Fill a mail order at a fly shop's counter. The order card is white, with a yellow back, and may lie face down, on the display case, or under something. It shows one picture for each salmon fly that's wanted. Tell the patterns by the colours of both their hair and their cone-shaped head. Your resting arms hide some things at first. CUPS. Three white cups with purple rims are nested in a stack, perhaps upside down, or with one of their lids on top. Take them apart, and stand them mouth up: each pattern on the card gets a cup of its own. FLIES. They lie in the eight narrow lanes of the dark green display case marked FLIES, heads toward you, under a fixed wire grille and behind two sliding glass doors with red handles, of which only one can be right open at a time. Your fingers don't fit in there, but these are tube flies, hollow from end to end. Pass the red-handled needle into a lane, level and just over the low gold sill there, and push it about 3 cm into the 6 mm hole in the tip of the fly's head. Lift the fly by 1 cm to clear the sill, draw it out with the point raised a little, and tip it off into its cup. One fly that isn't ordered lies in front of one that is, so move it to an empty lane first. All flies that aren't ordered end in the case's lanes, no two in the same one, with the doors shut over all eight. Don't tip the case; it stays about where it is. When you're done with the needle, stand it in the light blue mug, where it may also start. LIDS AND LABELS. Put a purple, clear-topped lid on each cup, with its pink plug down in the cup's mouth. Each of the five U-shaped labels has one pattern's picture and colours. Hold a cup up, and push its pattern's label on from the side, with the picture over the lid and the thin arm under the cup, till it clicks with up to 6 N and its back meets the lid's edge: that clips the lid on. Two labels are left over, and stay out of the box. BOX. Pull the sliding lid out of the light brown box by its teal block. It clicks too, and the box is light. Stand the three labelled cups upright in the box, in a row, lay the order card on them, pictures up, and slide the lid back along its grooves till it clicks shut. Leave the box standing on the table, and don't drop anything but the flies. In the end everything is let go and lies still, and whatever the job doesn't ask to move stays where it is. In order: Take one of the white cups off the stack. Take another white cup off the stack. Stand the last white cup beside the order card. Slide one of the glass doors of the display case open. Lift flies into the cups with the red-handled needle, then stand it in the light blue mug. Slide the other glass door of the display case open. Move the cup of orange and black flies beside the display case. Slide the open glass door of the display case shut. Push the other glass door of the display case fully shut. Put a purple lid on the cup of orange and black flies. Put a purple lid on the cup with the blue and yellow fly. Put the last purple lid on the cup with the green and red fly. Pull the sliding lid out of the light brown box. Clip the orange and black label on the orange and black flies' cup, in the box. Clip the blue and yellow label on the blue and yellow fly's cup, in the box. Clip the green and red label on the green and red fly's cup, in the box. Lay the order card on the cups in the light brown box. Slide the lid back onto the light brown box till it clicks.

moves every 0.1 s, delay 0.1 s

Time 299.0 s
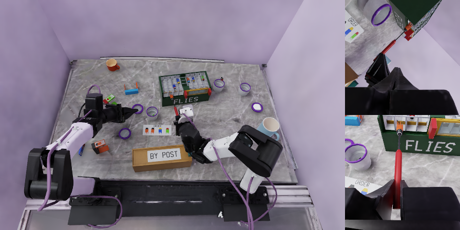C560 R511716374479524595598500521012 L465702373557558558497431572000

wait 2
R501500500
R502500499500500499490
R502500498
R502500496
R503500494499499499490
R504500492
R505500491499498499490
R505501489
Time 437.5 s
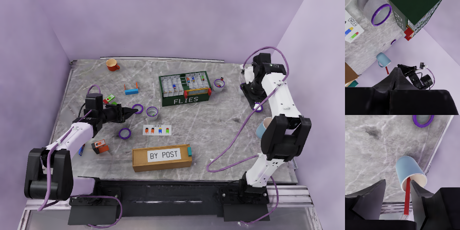C560 R595701383521594527593472525042 L465702373557558558497431572000

R474508553518508509500
R477506544515506507500
R476507545515506508500
R475506546516507508500
R473507553518508509500
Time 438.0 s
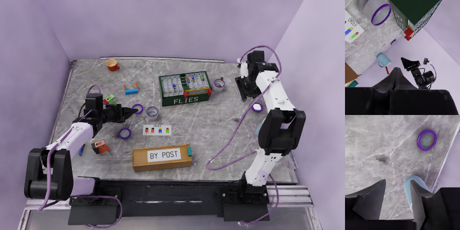C560 R590705396517591537596476515042 L465702373557558558497431572000

R476505545516506508500
R475505546516506509500
R475503548517507509500
R472504554519508510500
R475503545516506508500
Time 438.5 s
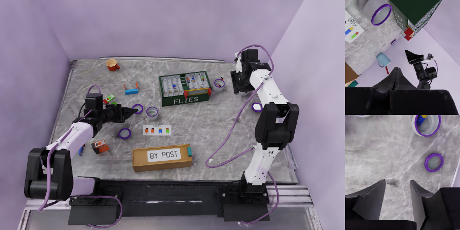C560 R584709409514587547598482504042 L465702373557558558497431572000

R474503546516506509500
R475500548517506509500
R474499551519506509500
R476499543516505508500
R477498538515504507500
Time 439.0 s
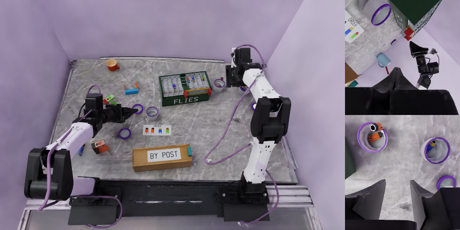C560 R578714422512582556599488496042 L465702373557558558497431572000

R480496535514504507500
R481494534514504506500
R482494531512503506500
R483494527511503505500
R484493524510502505500
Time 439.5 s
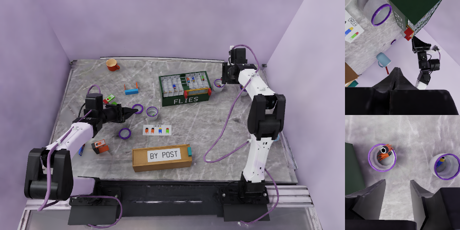C560 R575715429510578562599493492042 L465702373557558558497431572000

R485494522510502504500
R485494521510502504500
R485494522510502504500
R486494521509502503500
R488493518508501503500
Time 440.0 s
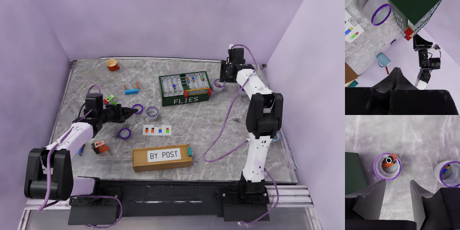C560 R573716432509576565599496490042 L465702373557558558497431572000

R489492515507501502500
R490491513507501502500
R490491513507501502500
R491492512507501502500
R492493511506501501500
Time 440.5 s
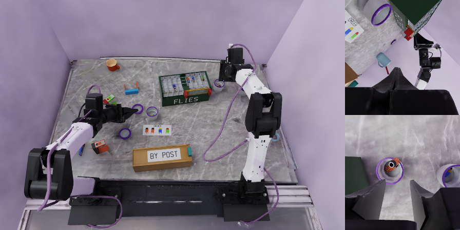C560 R572715434509574567599498489042 L465702373557558558497431572000

R495495508504501501500
R499497504
R502500502
R503501499
R503501499
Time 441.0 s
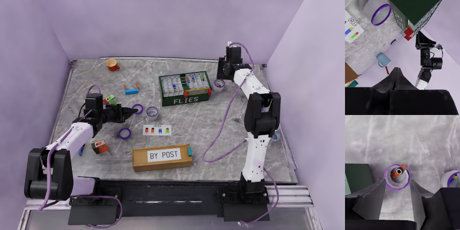C560 R570714437508571570599500489042 L465702373557558558497431572000

R502501499
R502501499
R502501499
R502501499
R501501499
R501501499
hold
R501501498
R501501498
hold
hold
R500501498
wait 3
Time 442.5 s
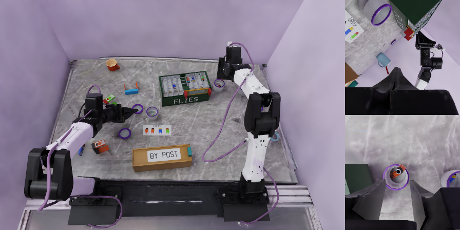C560 R570714436509571569599499488042 L465702373557558558497431572000

hold
R499506502500492492490
R499511505499484484490
R500517508499477477492
R499523511499473473500
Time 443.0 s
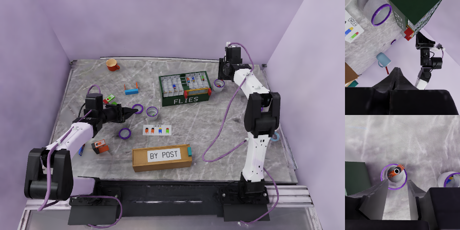C560 R571716436509572569600491497033 L465702373557558558497431572000

R497519513500479479500
R497512514502485486500
R498507515503492492500
R500502517504496495500
R499498516505497497500
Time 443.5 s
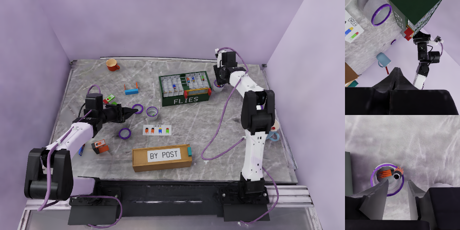C560 R571725438509573567596475515033 L465702373557558558497431572000

R499496513505498498500
R499495509504499499500
R498495508504499499500
R498495507503499499500
R498495508503499499500
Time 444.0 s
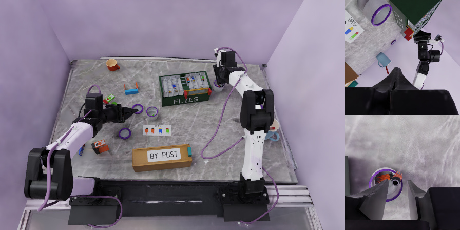C560 R571725439509572568595474515033 L465702373557558558497431572000

R498496507503499499500
R498497505
R498499502
hold
R498501499
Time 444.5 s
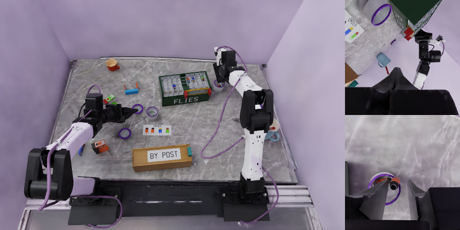C560 R571723441510570571595472515033 L465702373557558558497431572000

R499502499
R499502499
R500502499
R500501499
R500501499
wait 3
R498501499
R497502498
R497501498500500500476
R498501498500500501476
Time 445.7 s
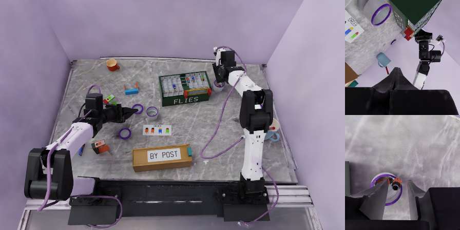C560 R570723441509570571595472515026 L465702373557558558497431572000

R499502499499500501482
R500502499499500501495
R500501499499500501495
R501502499499500501495
R500501499
R500501499
R500501499
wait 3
R501501499
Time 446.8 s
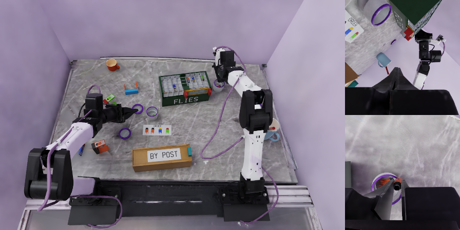C560 R570723441509570571595472516014 L465702373557558558497431572000

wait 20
R499499498
R499496498
R498494498500500500504
R498492497
R498490497500501500490
R499487497
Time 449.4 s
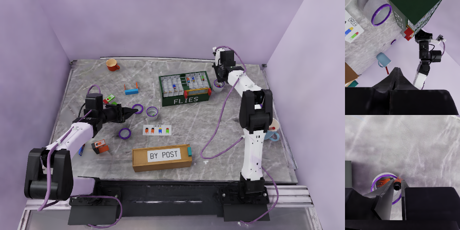C560 R569723441509571570595472516013 L465702373557558558497431572000

R499487497501501499504
R499487498
R499487499
R500487499
R500488499
R500488499
R499488499
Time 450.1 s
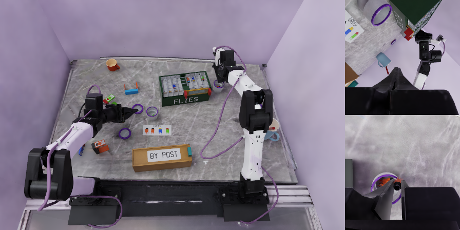C560 R569723440508572569595473517013 L465702373557558558497431572000

R499488500
R501489502503501499500
R503490504503501499500
R505493504503502499500
R504496504
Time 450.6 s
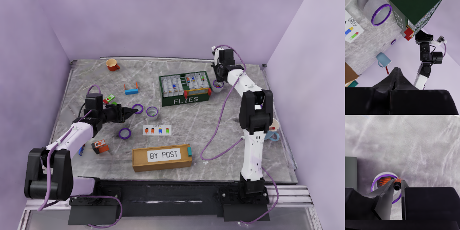C560 R568721439508572569595473517013 L465702373557558558497431572000

R503498504
R503498504
R502498503
R501499503
R501499502
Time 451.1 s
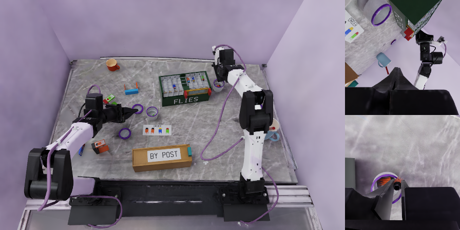C560 R568720440509571570595472516013 L465702373557558558497431572000

hold
hold
hold
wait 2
R502501496
R503500493
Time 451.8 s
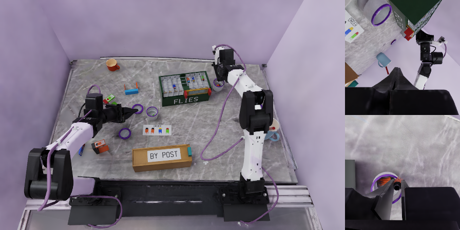C560 R568720440509570570595472516013 L465702373557558558497431572000

R504499491
R504496491
R505494488
R505495484
R506497480
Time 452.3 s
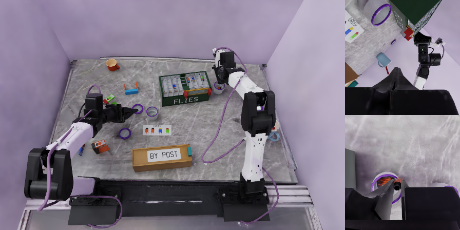C560 R569721435509571570595472516013 L465702373557558558497431572000

R506496480501499501500
R505497480
R504497480
R503498480502498501500
R503499480501497501500
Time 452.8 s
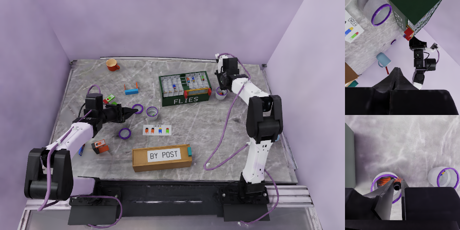C560 R571720424510571569595472516013 L465702373557558558497431572000

R502500480501497501500
R502500480501497501500
R501501480501496501500
R499501479501496501500
R496500480501495501500
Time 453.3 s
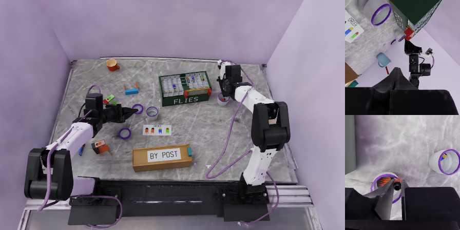C560 R572720415509571570595472516013 L465702373557558558497431572000

R493501480500494500500
R489501481500493500500
R486502481500493500500
R483504481499492500500
R478504481499491500500
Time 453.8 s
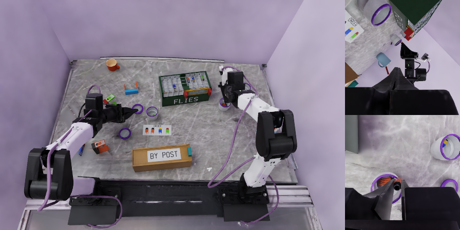C560 R572719406508570571594472517013 L465702373557558558497431572000

R475504483499490500500
R474504484499490500500
R473504485499490500500
R473504486499490500500
R472505487499490500500
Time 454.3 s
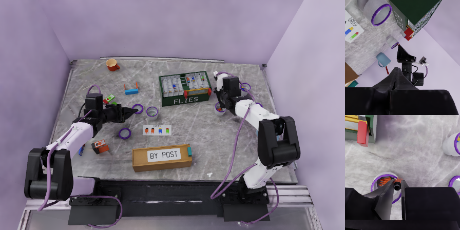C560 R564718399503570572593472524013 L465702373557558558497431572000

R472505488499491500500
R471505489499491500500
R471506490498491500500
R471506491498491500500
R471506492498492500500
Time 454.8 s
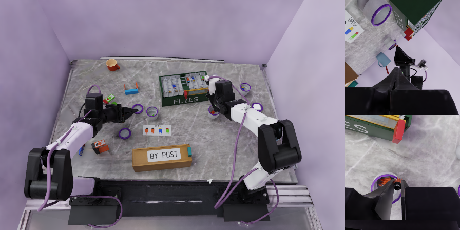C560 R554718395496569572590472533013 L465702373557558558497431572000

R471506492498492500500
R471506493498492500500
R472506494498493500500
R472506495498493500500
R472507496498494500500
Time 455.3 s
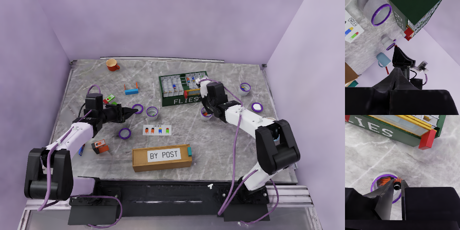C560 R545718393489569571587472540013 L465702373557558558497431572000

R473507498498494499500
R480507500498496499500
R484507503498497499500
R486508505
R485509505
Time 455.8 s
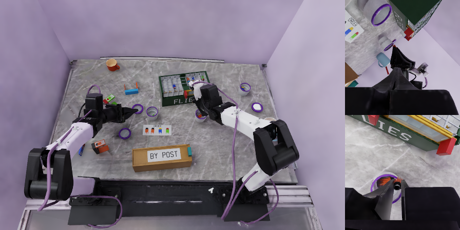C560 R538718390485569570585472545013 L465702373557558558497431572000

R483510505
R486509505499498499500
R489508506
R492509507
R493511507
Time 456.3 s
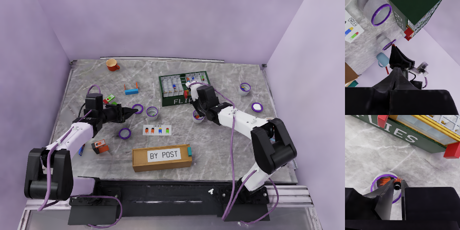C560 R536719390484569570584473546013 L465702373557558558497431572000

R493513506
R494515504
R495516503
R495516502498499498500
R495516501497499498500
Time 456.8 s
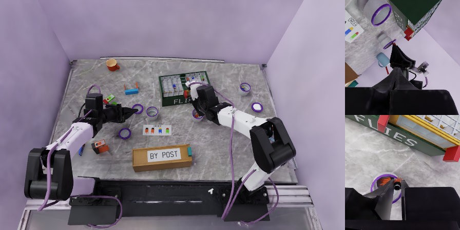C560 R535719391483568571585473546013 L465702373557558558497431572000

R496517500497499498500
R497517500496499497500
R496516500496499497500
R497517499496499497500
R497514499497499498500
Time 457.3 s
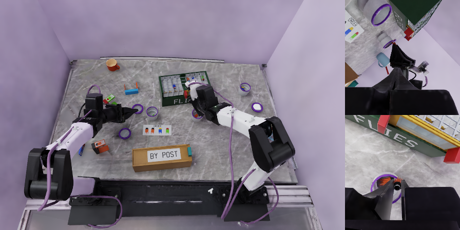C560 R534722391484570570584472547013 L465702373557558558497431572000

R497505501
R498501500
hold
hold
hold
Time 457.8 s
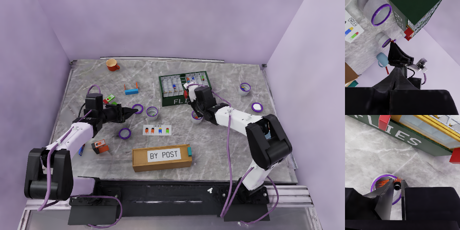C560 R534723391485570570584472546013 L465702373557558558497431572000

hold
hold
hold
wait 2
R500501499499500500524
R500501499499500500524
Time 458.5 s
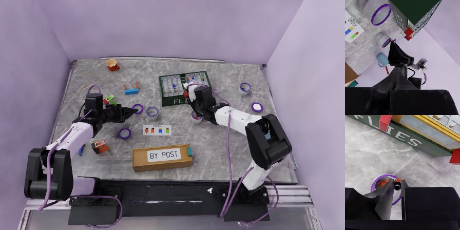C560 R534723391485570570584472546016 L465702373557558558497431572000

R500500499499500500520
R501498501
R501496502
R500496502
R501496502
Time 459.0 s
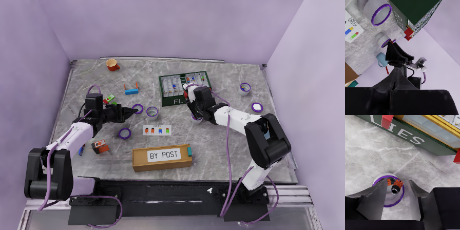C560 R534724391485571569584472547036 L465702373557558558497431572000

R501497502
R501497501
R501497501
R501497501
R501498501
R501498501
R500498501
R500498500
R500498500
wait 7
R501494497 L507499501506503503540
R502489493 L515499501512507505540
R503483489 L525499503522512510540
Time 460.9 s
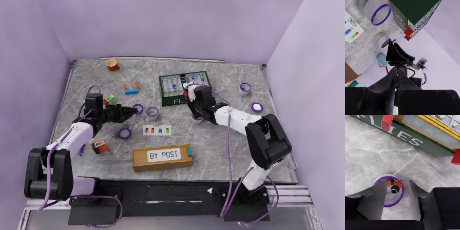C560 R534722391484570569584472547036 L466702373558557559499429570038

R504480487 L532501504530516514540
R505475486 L537502506537519518540
R504472486 L539500509543521521533
R505468490500493501500 L541497511548522522510
R506465493503487504500 L541495511551522522500
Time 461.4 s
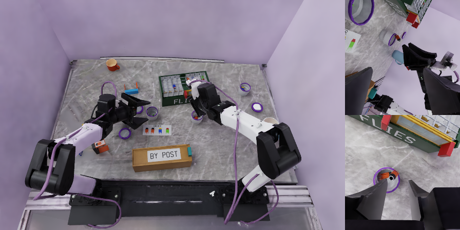C560 R535712388483568571584473546036 L479703372564547561524413542084

R509479494507475508500 L541494512552522522500
R511491496510466511500 L541491512553522521500
R510507495513457514500 L542488513554522521500
R503512494515450516500 L544483516556523520500
R495509494518448518500 L545480517557523519500
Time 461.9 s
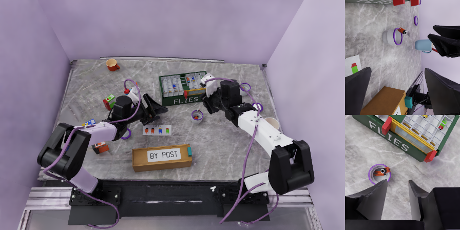C560 R544704386453556568572479566036 L497708372575531558551417478086

R491503494520447519500 L546482516556524519500
R487513492518453517500 L545494513555524519500
R488524488515458515500 L546504510554525520500
R488530487512468512500 L541518508549523518500
R490535486509475510500 L537526507544521516500
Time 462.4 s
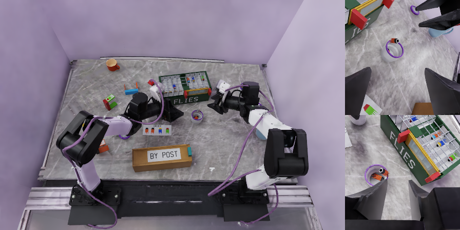C560 R545706387418533547540475588036 L513711377586520547551458425086

R491535487506483507500 L529527506537517511500
R493535488504488505500 L524524507531514508500
R495526490502492504500 L520517506526511505500
R497519491501494503500 L518511506523509503500
R498514491500495502500 L516506505519508501500
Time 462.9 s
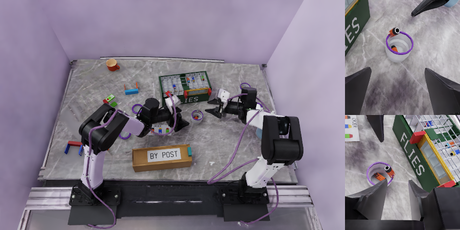C560 R544714386412527539531470590036 L520726378590521538541489409086

R498514490498496502500 L514504505516507500500
R499515490497497502500 L511499504512505499500
R499515490496497502500 L509494504510504499500
R499515490496497502500 L507490502507503498500
R499511493497498501500 L507490502506502498500
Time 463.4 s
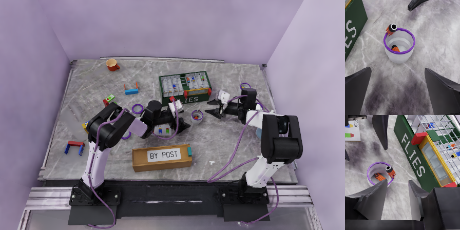C560 R544716385411526537529471591036 L522730378591520536537499407086

R499506495 L507491502505502498500
R499501498 L507491502505502498500
L506492502504502498500
L503495501502501498500
hold
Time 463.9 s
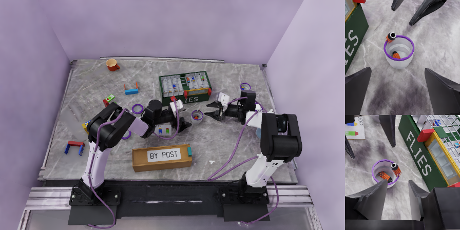C560 R543717383410526535528472592036 L524727379592516535535503406086

L500502499
L499503499
L499503499
L499502499
L499502499
L499502500
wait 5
R494502501499500497494 L503503501
R487504501498500494494 L506506502
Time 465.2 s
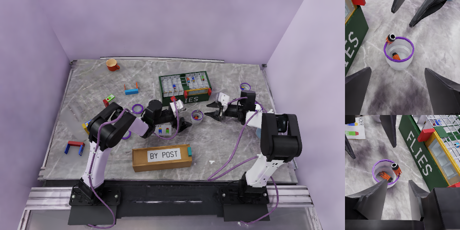C560 R543717383410526535528473592036 L524727379592516535535503406086

R484506503498500492495 L511510503
R482506505499501491500 L516509506
R487504509501502493500 L519507508
R492504511502503495500 L519504510
R496502511502503497500 L514500509502498499500
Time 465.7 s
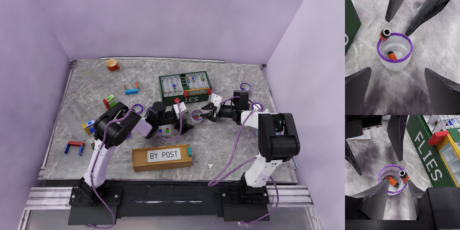C560 R538720382411533532525474594031 L528733379593518532533501405086

R496502512502502498500 L512498509502497499500
R495503512502502498500 L511497509502497499500
R494503511 L511497509502497499500
R494501512502502499500 L510499509
R495500512503502499500 L510499508
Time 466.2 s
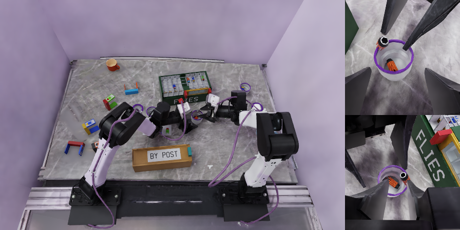C560 R536722382412534533525475594031 L532735380593517532532502405086

R495500512503502499500 L510498508
R496500511503501499500 L508497507
R495500511503501499500 L505498506
R494501511503501499500 L502499505
R495500511503501499500 L501499505
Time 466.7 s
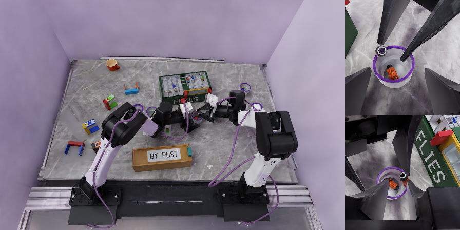C560 R535722383412534533525475594031 L535734381593516533533503406086

R496499511503502499500 L501499505
R498498511503502499500 L501499505
R498497511503502499500 L501499504
R498498510503501499500 L501501502
R498498510503501499500
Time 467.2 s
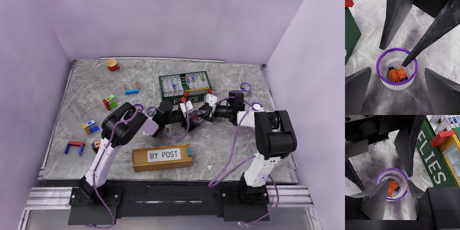C560 R535723383412535533525475593031 L535734383593515534534503406086

R498498509503501499500
R499499506
R499499503
hold
hold
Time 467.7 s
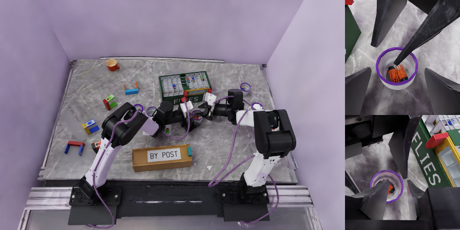C560 R534722385413535535526472592031 L535734383592516535535503406086

hold
L500499500500501500460
L500499500500501500460
L500499500500501500464
L499499500500500500485
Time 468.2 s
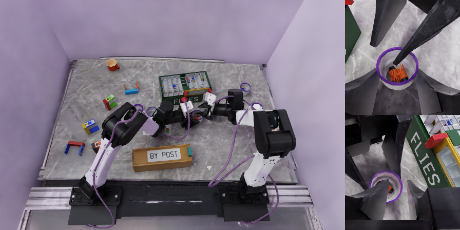C560 R534722385413534535526472592031 L535734383592516535535502406057

L499500500500500500485
L499499500500500500485
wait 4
R504497499 L500500499500500500529
R509493498 L500500499500500500529
R514488496 L500500499500500500525
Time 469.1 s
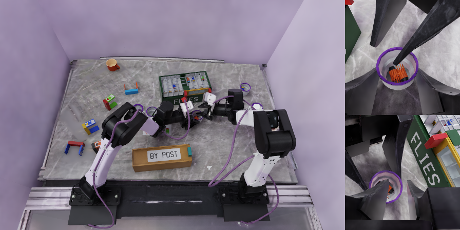C560 R534722385413535535526472593031 L535734383592516535535502406070

R518482494
R516481494
R515476493503499502500
R512478492503498502500
R512480491502498502500
